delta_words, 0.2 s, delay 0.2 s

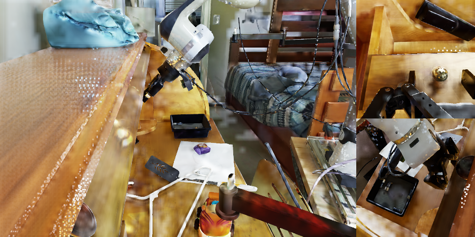R -134 309 954, -70 71 -5, 7 -1 -100, 61. Camera 512, 0 39 92, 100 0 0

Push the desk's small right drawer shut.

R left 17 tipaway 1 close 1
